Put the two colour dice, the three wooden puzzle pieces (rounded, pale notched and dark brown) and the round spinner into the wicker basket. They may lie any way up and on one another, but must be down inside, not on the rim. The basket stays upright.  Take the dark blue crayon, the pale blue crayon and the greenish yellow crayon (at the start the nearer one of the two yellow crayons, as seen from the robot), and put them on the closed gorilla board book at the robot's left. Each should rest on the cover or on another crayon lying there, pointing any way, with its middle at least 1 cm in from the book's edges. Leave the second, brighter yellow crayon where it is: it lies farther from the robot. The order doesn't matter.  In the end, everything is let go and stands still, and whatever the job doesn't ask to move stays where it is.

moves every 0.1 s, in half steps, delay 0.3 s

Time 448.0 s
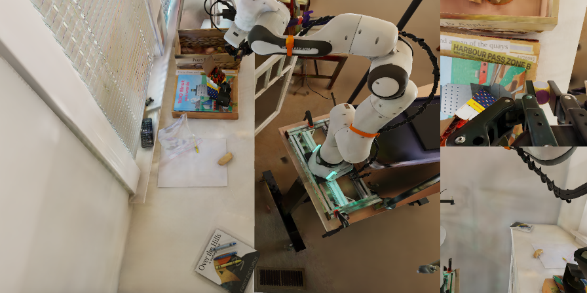C563 R519726471492598518599507509019e632666404

R438516592504508504490
R436518592504510504490
R436522592504508504490
R436524594506508503490
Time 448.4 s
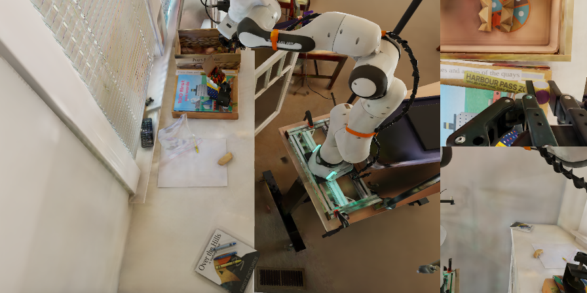C563 R512728484490598520599509504019e619667404

R436528592506508503490
R436532590506508503490
R435536588505508506490
R435540588505506506490
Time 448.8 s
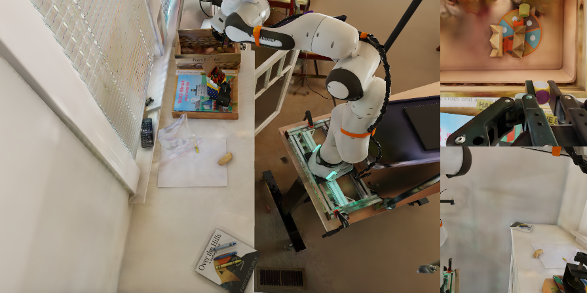C563 R506731495490597521599510501019e607669405

R437544584504504504490
R439546581504504504490
R438550575
R438554571
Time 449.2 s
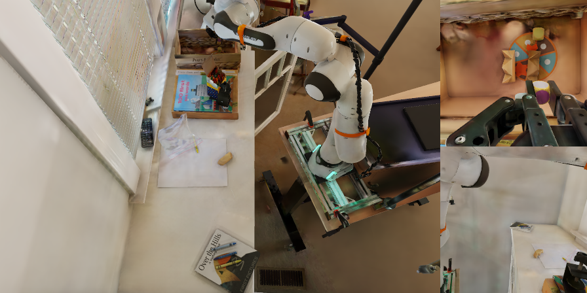C563 R498737508489597523599512498019e592677409

R443560565
R448558556
R458542541
R469536528
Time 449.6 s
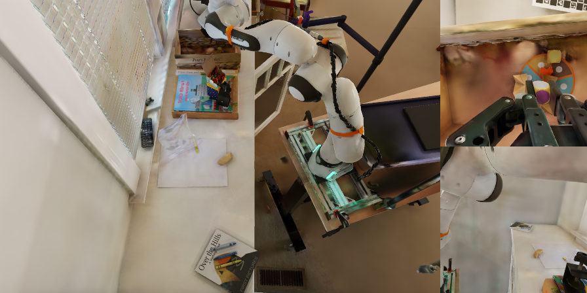C563 R492746518489597523599512496019e582685415

R476530515
R479526508
R482524504
R486520502
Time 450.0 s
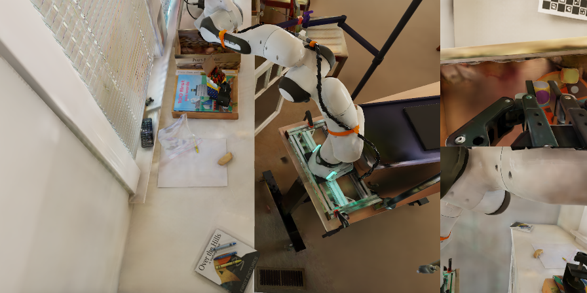C563 R488755523490597524599511496019e577691419

R488518501
R492518499
R492516499
R494518499
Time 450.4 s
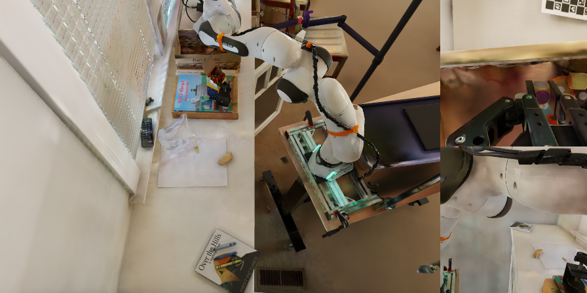C563 R487760524490596525599511496019e575693420

R494516497
R494510497
R492504497
R492500497
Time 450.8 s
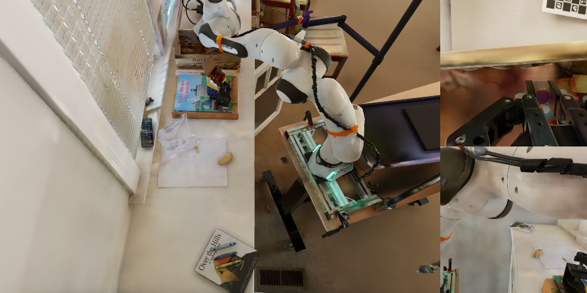C563 R486763525490596525599511496019e575694420

R492498497
R492498497
R492498497
R496498496
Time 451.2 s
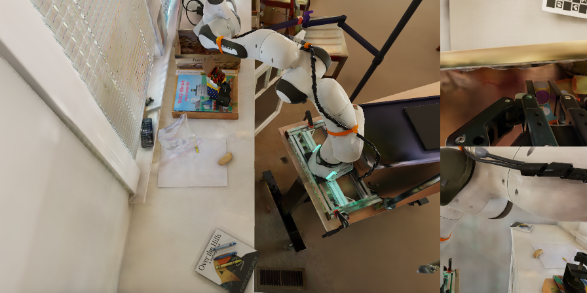C563 R487764525490596525599511496019e574694420

R498498496
R502498496
R502496496
R504496496
